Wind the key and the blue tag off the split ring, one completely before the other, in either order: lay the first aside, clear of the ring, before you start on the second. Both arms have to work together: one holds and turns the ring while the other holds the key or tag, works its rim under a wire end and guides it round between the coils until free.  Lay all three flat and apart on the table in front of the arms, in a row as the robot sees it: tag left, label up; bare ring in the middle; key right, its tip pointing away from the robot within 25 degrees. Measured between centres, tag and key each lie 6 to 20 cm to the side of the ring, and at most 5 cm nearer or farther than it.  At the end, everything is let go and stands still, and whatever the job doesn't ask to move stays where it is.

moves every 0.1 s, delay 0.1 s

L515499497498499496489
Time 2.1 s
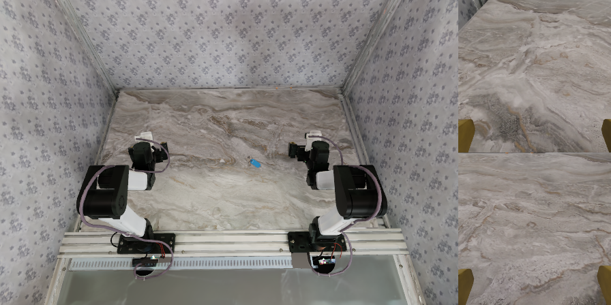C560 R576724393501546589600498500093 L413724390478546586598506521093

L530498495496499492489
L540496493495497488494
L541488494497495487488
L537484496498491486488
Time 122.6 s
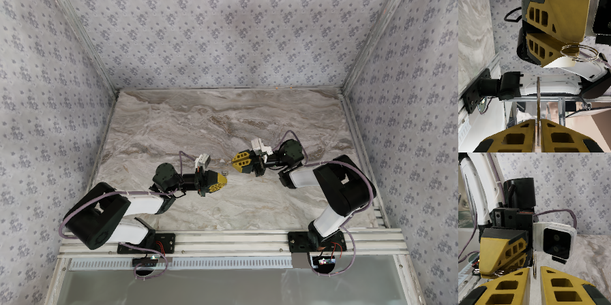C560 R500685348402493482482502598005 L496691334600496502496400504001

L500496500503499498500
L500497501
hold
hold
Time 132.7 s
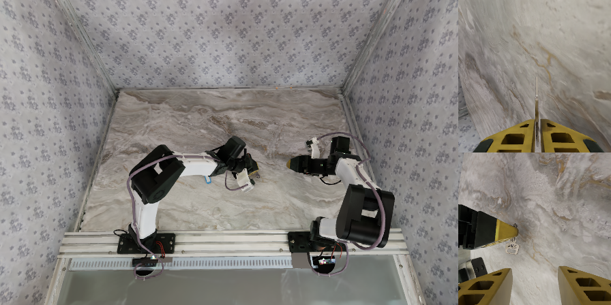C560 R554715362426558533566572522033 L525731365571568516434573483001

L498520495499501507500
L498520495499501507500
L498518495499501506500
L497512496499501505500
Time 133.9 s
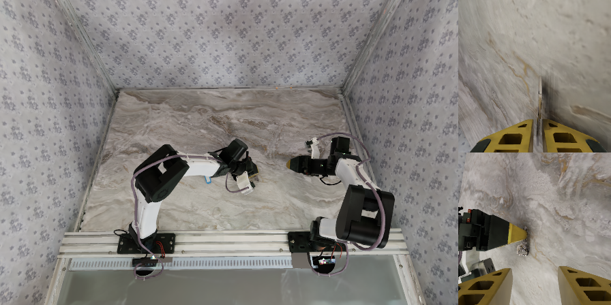C560 R554715362425557533565572523033 L525736364567573515429568484007

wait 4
L499500500
L497499499
L494498499
L490498498
L483494496
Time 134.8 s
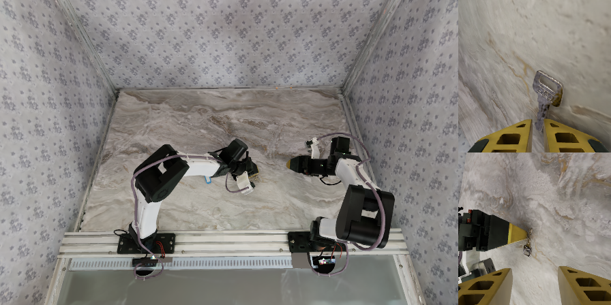C560 R554715362425557533565572522033 L525736364567573515429568484006

L478489493
L469469493499498498509
L462451495498496497509
L454441495496492494511
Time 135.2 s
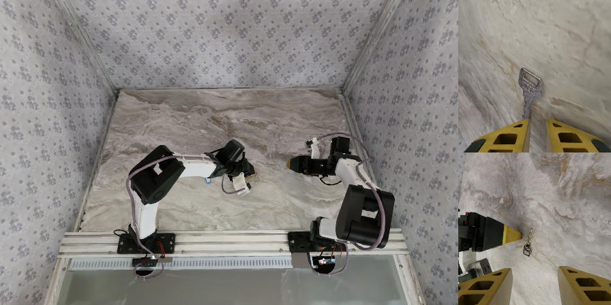C560 R554715362425557533565572522033 L519734362565574515428567483011

L448443493494489492507
L445463488491488492509
L447479486488487493505
L453487486487488493500
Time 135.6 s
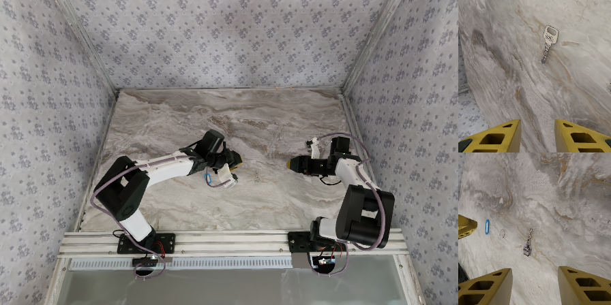C560 R554715362425558533566572522033 L505716363569569523436572475024

L455488487487487492500
L455486487488486491500
L458488487490487491500
L458490486490487490507
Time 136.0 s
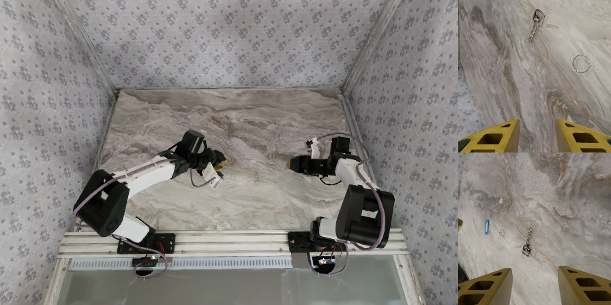C560 R554715362425558533566572522033 L490713362568568527444573460025

L457493486489487489507
L461495486489488490500
L462495486489488490500
L465496485490489490500
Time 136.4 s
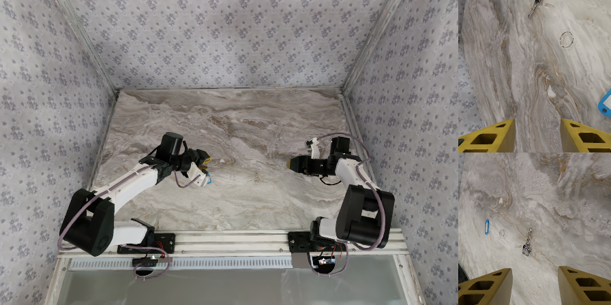C560 R554715362425558533566572522033 L477711362569564534457573447031

L466499485490489490500
L478500485492493492500
L484501485492495492506
L486501485493496493506
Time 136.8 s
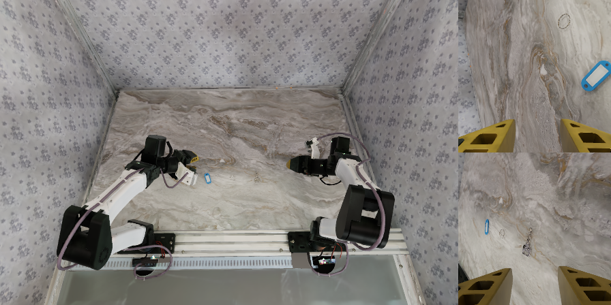C560 R554715362425558533566572522033 L467709361568562539468573439032

L484501486493495493500
L486501486494496493500
L489501486495497493500
L491502486495497494500
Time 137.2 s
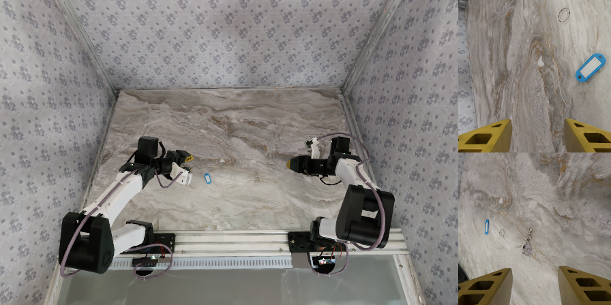C560 R554715362425558533566572522033 L461709360568561541475571435036

L492502486495498494500
L493501487496498494500
L492501488496498494500
L496501487496499495500
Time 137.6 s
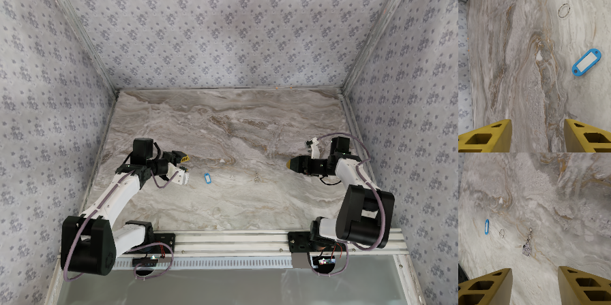C560 R554715362425558533566572522033 L458709360567561542479570432036

L499501488497500496500
L501501488498501496500
L501500489498501496500
L501500489499501496500
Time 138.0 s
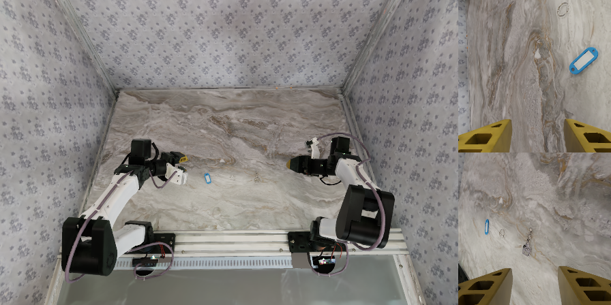C560 R554715362425558533566572522033 L457710359567561542480569431036

L501500489499501496500
L501501491499500497500
L501501495
L500501498
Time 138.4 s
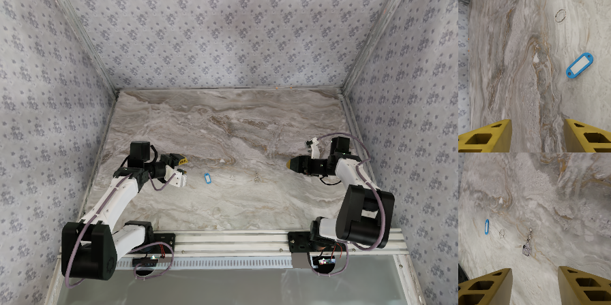C560 R554715362425558533566572522033 L458709357569559541482570431036

hold
hold
hold
hold
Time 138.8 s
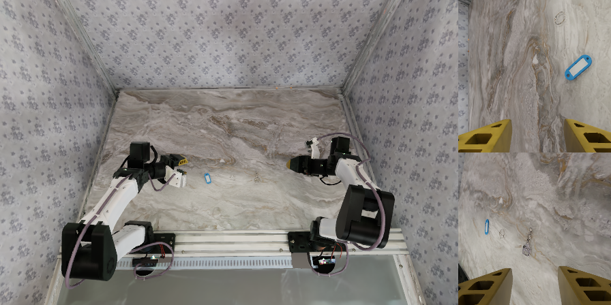C560 R554715362425558533566572522033 L458710357570559541482569430036

hold
hold
hold
hold
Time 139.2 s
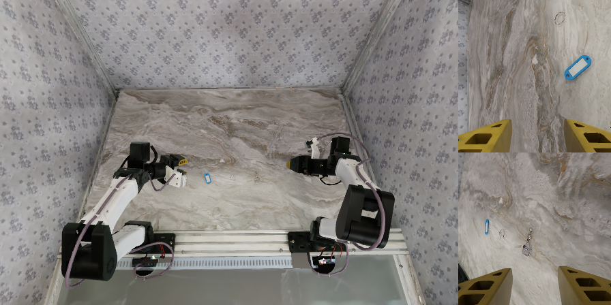C560 R554715362425558533566572522033 L458710357570559541483569430036

hold
hold
hold
hold
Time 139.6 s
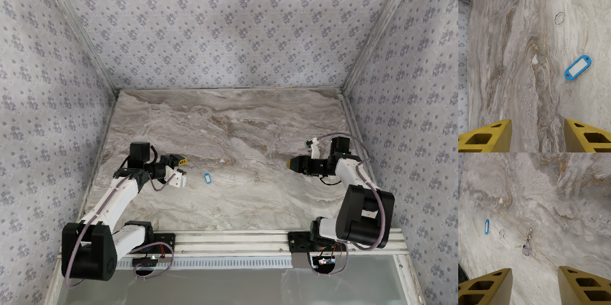C560 R554715362425558533566572522033 L458710357570559541483569430036

hold
hold
hold
hold
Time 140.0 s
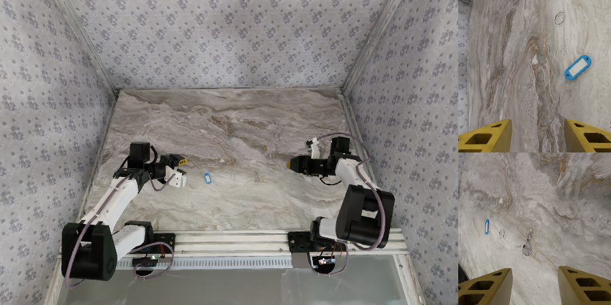C560 R554715362425558533566572522033 L458710357570559541483569430036

done
